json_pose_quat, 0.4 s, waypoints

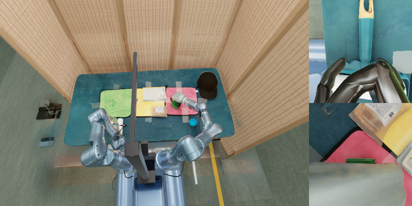R 487 -250 55, -19 22 -96, 76 65 0, 57, tips -15 91 122, -26 138 138, -35 86 99, -47 84 79, -64 80 72. L 299 287 67, -19 21 -96, 98 0 -19, 52, tips 30 91 116, 50 136 131, 46 83 83, 57 81 65, 70 83 52. Camera -168 -48 1265, 48 -2 -87, -5 -100 0
{"right": {"position": [0.487, -0.250, 0.055], "rotation": [0.132, -0.413, -0.899, -0.062], "gripper": 0.057, "thumb": [-0.015, 0.091, 0.122], "index": [-0.026, 0.138, 0.138], "middle": [-0.035, 0.086, 0.099], "ring": [-0.047, 0.084, 0.079], "little": [-0.064, 0.080, 0.072]}, "left": {"position": [0.299, 0.287, 0.067], "rotation": [0.143, -0.707, -0.692, -0.006], "gripper": 0.052, "thumb": [0.030, 0.091, 0.116], "index": [0.050, 0.136, 0.131], "middle": [0.046, 0.083, 0.083], "ring": [0.057, 0.081, 0.065], "little": [0.070, 0.083, 0.052]}}

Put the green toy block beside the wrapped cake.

{"right": {"position": [0.488, -0.253, 0.088], "rotation": [0.127, -0.412, -0.900, -0.060], "gripper": 0.041}, "left": {"gripper": 0.059}}
